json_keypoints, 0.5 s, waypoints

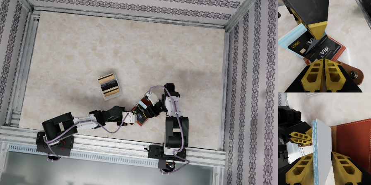R 208 -171 31, -24 65 -72, 61 -48 -63, 30. L 179 -102 19, 18 -77 -62, -98 -11 -15, 0. Camera 55 -150 1451, 18 2 -98, 11 -99 0
{"right": {"points": [236.7, -248.9, 117.7, 192.3, -159.3, 46.8, 223.1, -183.2, 15.1]}, "left": {"points": [157.3, -9.6, 93.2, 168.8, -102.8, 17.7, 188.5, -100.6, 20.7]}}

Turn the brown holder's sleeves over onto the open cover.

{"right": {"points": [236.8, -248.8, 117.7, 192.4, -159.6, 46.3, 223.1, -183.1, 15.2]}, "left": {"points": [161.1, -3.9, 118.5, 168.7, -93.9, 38.8, 188.4, -91.3, 40.3]}}
